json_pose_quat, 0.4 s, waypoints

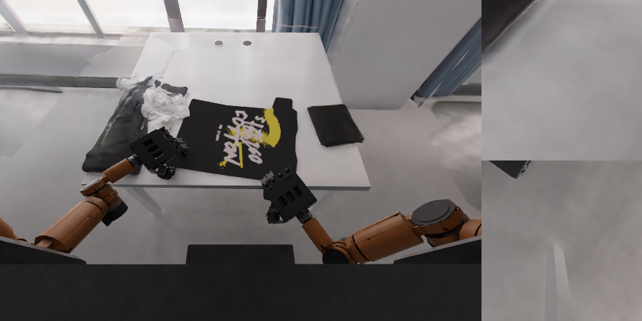R 418 -136 16, 20 -7 -98, -97 9 -20, 73, tips -96 -69 153, -118 -143 154, -96 -165 151, -37 -90 42, -19 -109 36. L 576 284 19, 9 3 -100, 98 -19 9, 71, tips -95 69 153, -116 141 153, -94 163 151, -37 91 43, -18 109 35. Base. Head 0 58. Camera 100 -1 794, 53 0 -85, 0 -100 0
{"right": {"position": [0.418, -0.136, 0.016], "rotation": [0.051, -0.669, 0.736, -0.092], "gripper": 0.073, "thumb": [-0.096, -0.069, 0.153], "index": [-0.118, -0.143, 0.154], "middle": [-0.096, -0.165, 0.151], "ring": [-0.037, -0.090, 0.042], "little": [-0.019, -0.109, 0.036]}, "left": {"position": [0.576, 0.284, 0.019], "rotation": [0.018, 0.769, 0.637, 0.046], "gripper": 0.071, "thumb": [-0.095, 0.069, 0.153], "index": [-0.116, 0.141, 0.153], "middle": [-0.094, 0.163, 0.151], "ring": [-0.037, 0.091, 0.043], "little": [-0.018, 0.109, 0.035]}, "base": [0.000, 0.000, 0.000], "head": [0.000, 1.011]}

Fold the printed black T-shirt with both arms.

{"right": {"position": [0.450, -0.154, 0.014], "rotation": [0.052, -0.681, 0.724, -0.094], "thumb": [-0.096, -0.070, 0.153], "index": [-0.118, -0.142, 0.152], "middle": [-0.097, -0.165, 0.151], "little": [-0.019, -0.109, 0.035]}, "left": {"position": [0.597, 0.269, 0.017], "rotation": [0.018, 0.760, 0.648, 0.045], "gripper": 0.070, "thumb": [-0.091, 0.069, 0.153], "index": [-0.116, 0.140, 0.152], "ring": [-0.037, 0.091, 0.042]}, "base": [0.000, 0.000, 0.004]}
